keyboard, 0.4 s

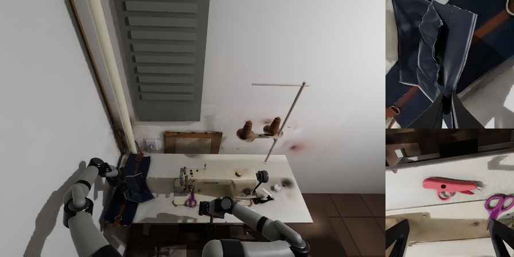R 135 1083 450, 3 97 25, -99 0 13, 84. L -366 1043 586, 9 99 6, -77 11 -62, 9. Camera 1207, 2 71 71, 100 -3 0

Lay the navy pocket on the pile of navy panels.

R> a10 f6 w1 e25 x27 L> d5 f10 s10 q24 x9
